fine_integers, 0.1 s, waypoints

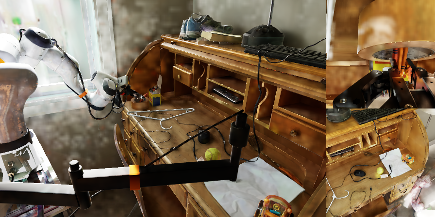R 722 262 235, 83 -10 -54, 13 99 0, 19. Camera 11 -854 751, 57 71 -41, 78 -62 0
72210,26244,23452,1356,21432,-719,1932

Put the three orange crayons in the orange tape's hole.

72152,26224,23691,1378,21478,-722,48
